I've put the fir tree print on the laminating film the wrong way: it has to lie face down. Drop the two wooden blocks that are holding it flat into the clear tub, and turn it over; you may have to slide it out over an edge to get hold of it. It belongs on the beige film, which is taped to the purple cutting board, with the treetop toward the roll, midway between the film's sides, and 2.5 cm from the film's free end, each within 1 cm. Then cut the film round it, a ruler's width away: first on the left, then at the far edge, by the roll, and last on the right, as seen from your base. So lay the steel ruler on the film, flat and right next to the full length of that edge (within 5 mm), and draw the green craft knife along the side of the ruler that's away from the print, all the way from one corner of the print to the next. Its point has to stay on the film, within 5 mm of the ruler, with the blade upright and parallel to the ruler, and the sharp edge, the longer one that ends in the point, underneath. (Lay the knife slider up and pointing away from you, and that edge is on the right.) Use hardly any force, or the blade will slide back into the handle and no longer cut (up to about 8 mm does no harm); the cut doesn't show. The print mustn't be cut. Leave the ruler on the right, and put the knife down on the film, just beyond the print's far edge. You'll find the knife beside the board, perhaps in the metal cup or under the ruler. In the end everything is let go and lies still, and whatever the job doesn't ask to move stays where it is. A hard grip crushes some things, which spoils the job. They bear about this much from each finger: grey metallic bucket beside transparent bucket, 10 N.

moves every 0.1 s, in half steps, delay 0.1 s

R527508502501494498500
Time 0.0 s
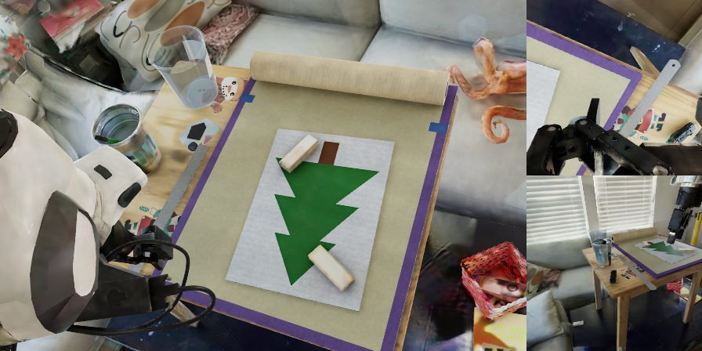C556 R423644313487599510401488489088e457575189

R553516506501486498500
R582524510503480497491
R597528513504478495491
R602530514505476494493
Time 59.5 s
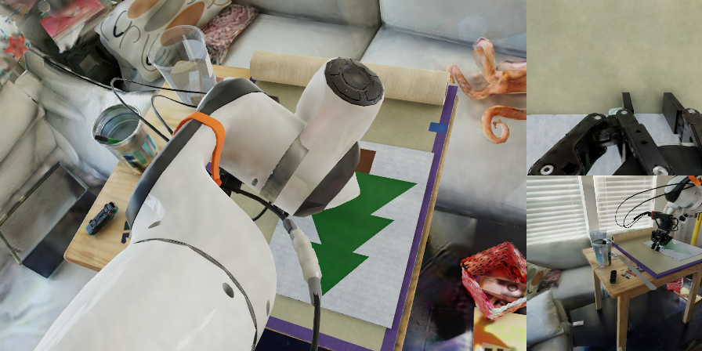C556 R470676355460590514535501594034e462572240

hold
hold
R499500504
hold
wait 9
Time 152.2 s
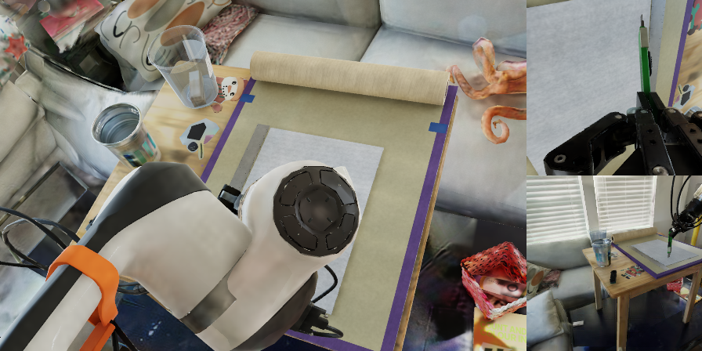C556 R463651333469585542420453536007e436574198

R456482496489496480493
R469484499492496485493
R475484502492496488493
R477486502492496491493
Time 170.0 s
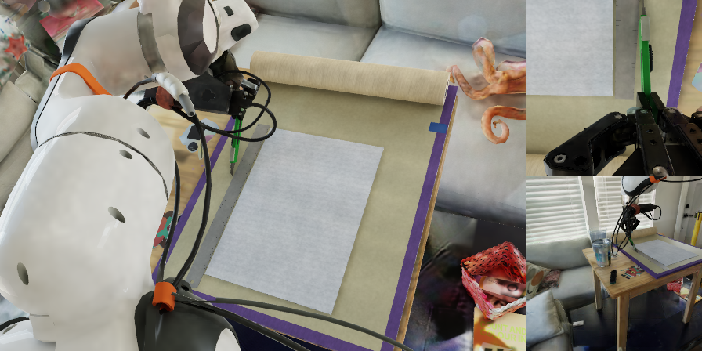C556 R455660390506600506406503534007e454584266

R507498517
R507498522
R509498523
R507500525504500501493
R509500523
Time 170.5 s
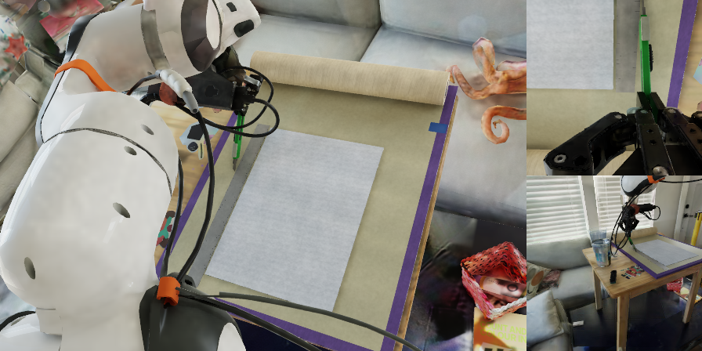C556 R456660393506600507406503534007e454585268

R509500523
R509500523
R507500525
R506500524503500500493
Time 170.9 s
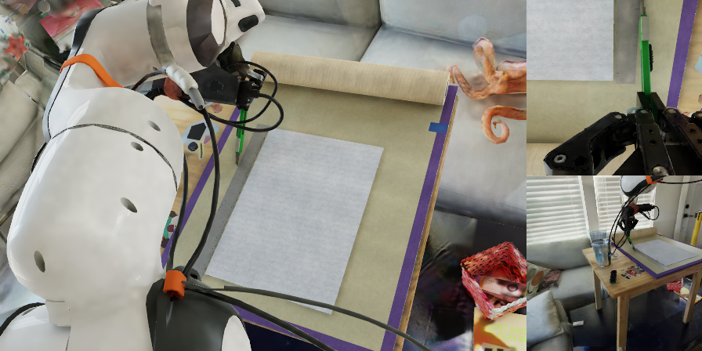C556 R457660395505600508406502535007e454586270

R506500524
R507500522
R507500519
R505500515
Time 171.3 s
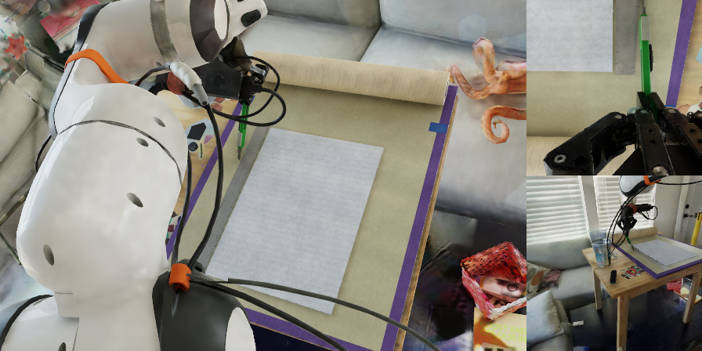C556 R458659398505599509406502535007e454588272

R502500510
R502500507
hold
R503500508503500500493
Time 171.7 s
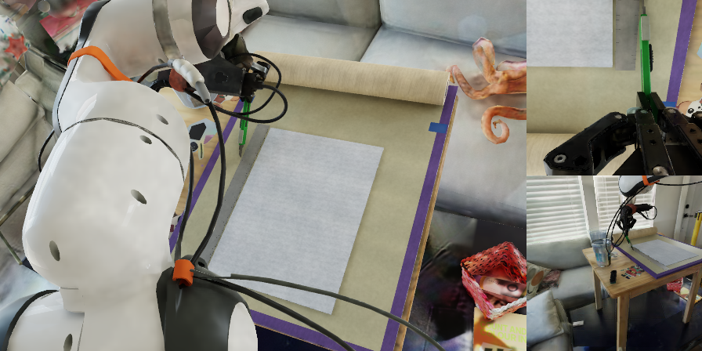C556 R459659399505599509406502535007e454589273

R505500512
R507500517
R509500521
R509500523503500500493
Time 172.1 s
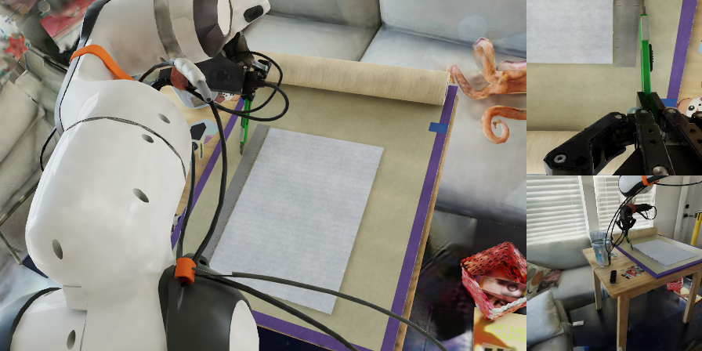C556 R459659401505599510406501535007e454590274

R509500523503500500493
R507500522503500500493
R507500522
R509500521503500500493
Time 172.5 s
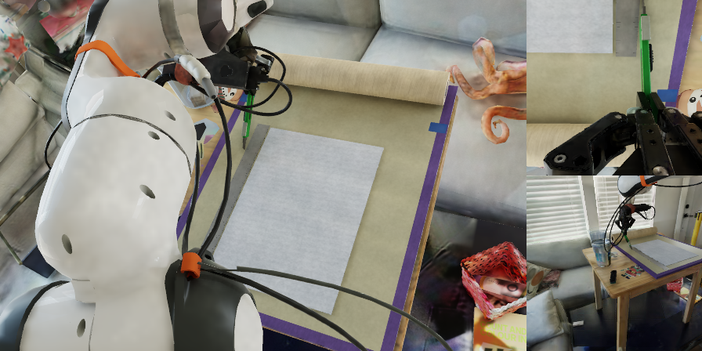C556 R460659404505599511406501535007e455591276

R509500521
R509500521503500500493
R510500522
R509498523503500500493
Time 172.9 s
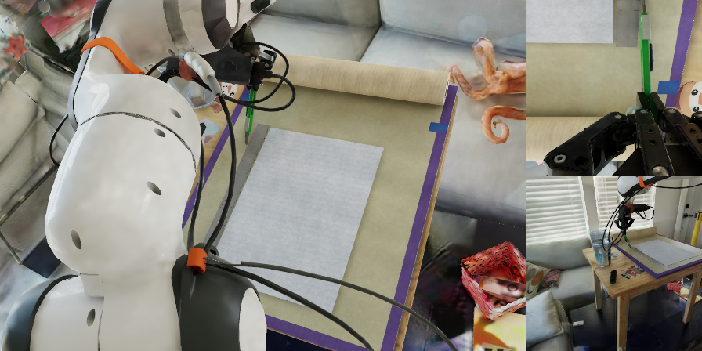C556 R461659406505599512406501535007e455593278

R506500518
R504500511
R502500507
R502500504
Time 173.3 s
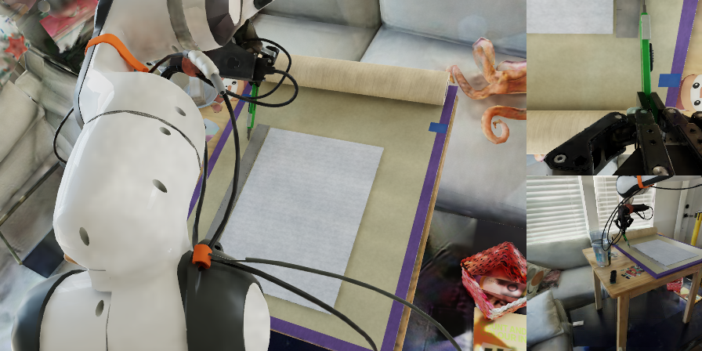C556 R462659408505599513406500535007e455595279

hold
R502500507503500500493
R505500512
R507498517
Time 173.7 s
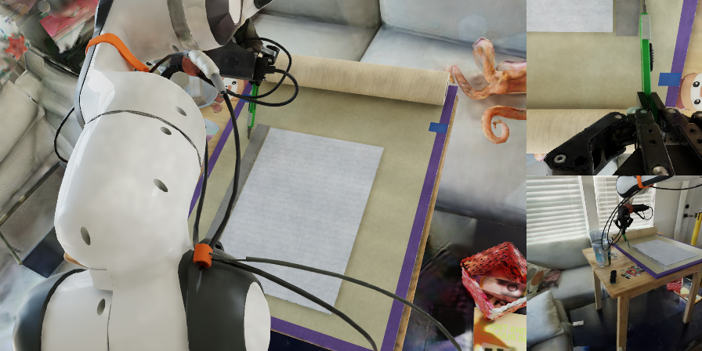C556 R462659408505599513406500535007e455595280

R509498521506500500493
R509498523
R509498523
R509500526
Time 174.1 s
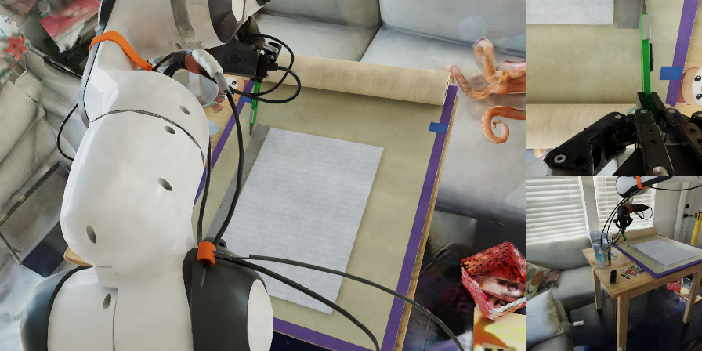C556 R464659411505599515406500535007e456597281

R509500526506500500493
R509500523
R509498523
R509498523
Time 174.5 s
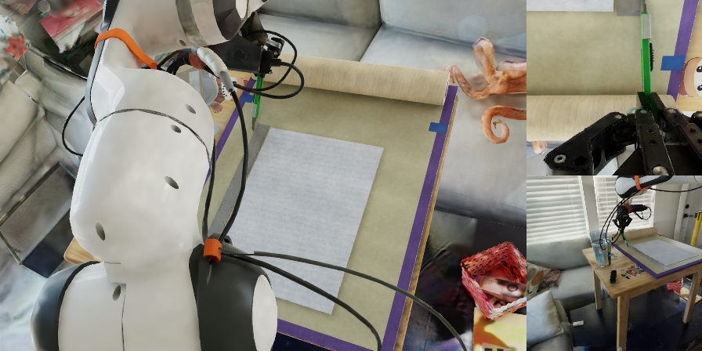C556 R465659414505598516406499535007e456599283

R509500523504500501493
R509500523
R507494519
R506490518
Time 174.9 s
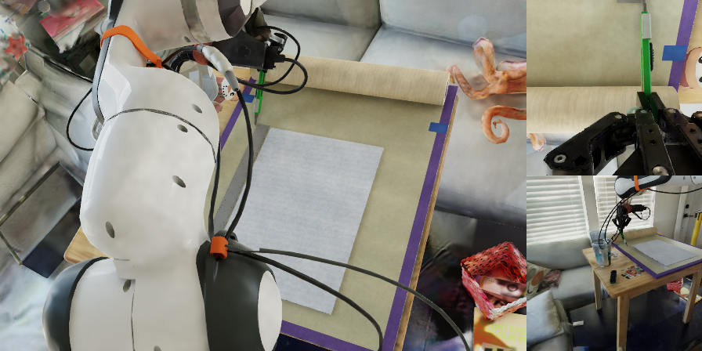C556 R466659416505598518406499535007e457602285

R504484517
R501484511
R501480508
R500478506
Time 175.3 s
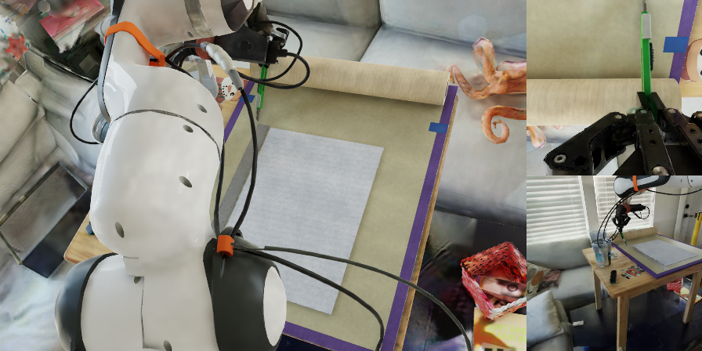C556 R467658418505598518406499535007e457604287

R499474504
R500472503
R500474503
R500480503
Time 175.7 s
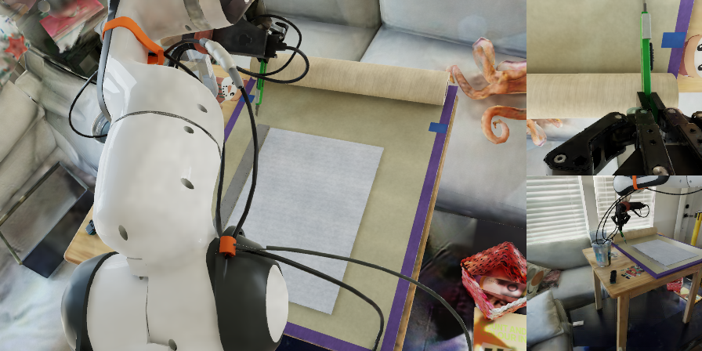C556 R467655419505598518406499535007e457606288

R499488502
R499492502
R499494502
R498492499
